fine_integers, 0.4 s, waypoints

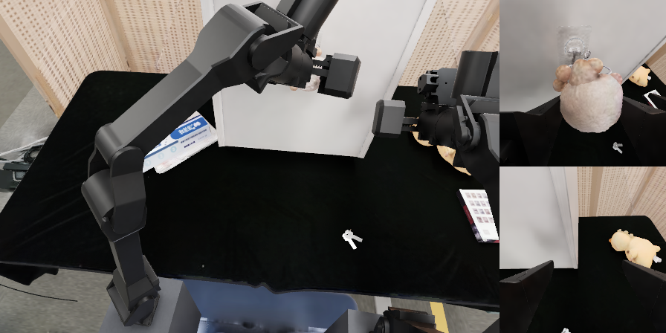R 354 -239 289, 78 3 -62, 5 -100 0, 86. L 362 -28 356, 70 -30 -65, -29 -95 13, 56. Camera -123 -3 719, 59 10 -80, 16 -99 0
35393,-23943,28950,-28125,-660,-13610,8600,36172,-2773,35595,26332,-3057,11793,5596

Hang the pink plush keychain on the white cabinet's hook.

35393,-23920,29007,-28113,-682,-13635,8600,36122,-3008,32895,25722,-2909,12706,5150
